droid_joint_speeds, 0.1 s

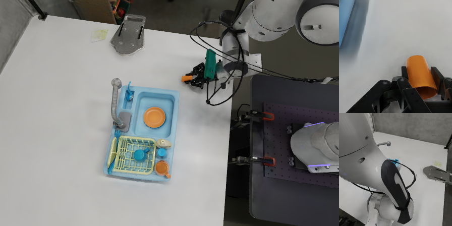R joints -28 50 -10 -124 138 127 14, 491 -287 25, 80 0 -59, 0 -100 0, 39. Camera 513 174 829, 5 -31 -95, -99 -15 0

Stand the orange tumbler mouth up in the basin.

[0.03, -0.21, -0.01, -0.15, 0.01, 0.06, -0.04, 1.00]
